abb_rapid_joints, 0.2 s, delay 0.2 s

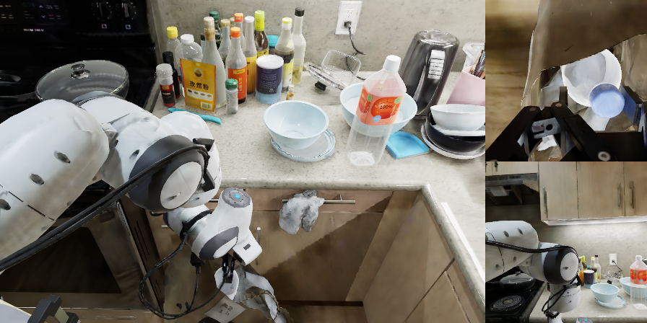R joints -20 72 4 -100 7 169 46, 512 -139 -293, -4 10 -99, 94 34 0, 57. Camera 33 -372 655, 68 26 -68, 35 -94 0
MoveAbsJ [-19.7,72.2,4.0,-99.9,6.6,168.9,46.4], vmax, fine, tool0;
g_MoveTo 57.1;

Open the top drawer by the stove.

MoveAbsJ [-19.9,72.0,4.0,-99.6,6.6,168.1,46.3], vmax, fine, tool0;
g_MoveTo 83.7;
